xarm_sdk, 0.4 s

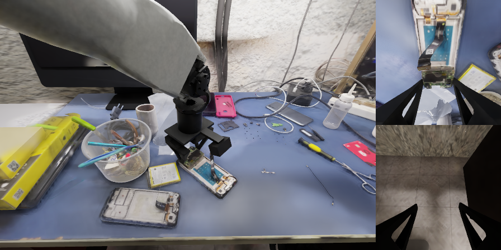R 425 -298 -393, 67 1 -75, 4 -100 1, 89. L 467 57 26, 0 -1 -100, -71 71 -1, 63. Base. Camera 152 62 362, 79 0 -61, 0 -100 -1
right.set_servo_cartesian([425.4, -298.5, -392.6, 179.0, -41.8, 2.8])
right.set_gripper_position(842)
left.set_servo_cartesian([466.6, 57.5, 26.3, -179.5, -0.2, -135.0])
left.set_gripper_position(600)
base.move(0.0, 0.0, 0.0)

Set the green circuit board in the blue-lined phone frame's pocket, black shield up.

right.set_servo_cartesian([425.5, -298.6, -392.5, 178.9, -41.8, 2.8])
left.set_servo_cartesian([466.1, 57.1, 20.8, -179.6, -0.3, -135.0])
left.set_gripper_position(501)
base.move(-0.3, 0.0, 0.0)
